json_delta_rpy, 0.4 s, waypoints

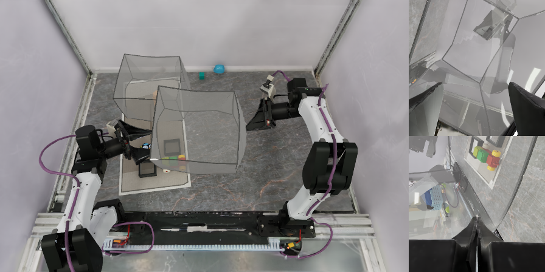R 295 -154 214, 6 91 -41, 32 -40 -86, 0. L 221 176 228, 53 -83 -18, 36 2 93, 78. Camera -167 -24 966, 49 2 -87, 3 -100 -1

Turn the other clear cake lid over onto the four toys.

{"right": {"position": {"x": -22.0, "y": 33.1, "z": 12.6}, "rotation": {"roll": 4.1, "pitch": 12.6, "yaw": 1.6}}, "left": {"position": {"x": -7.9, "y": 3.1, "z": 6.5}, "rotation": {"roll": -1.0, "pitch": 9.7, "yaw": 0.4}, "grip": 0.92}}
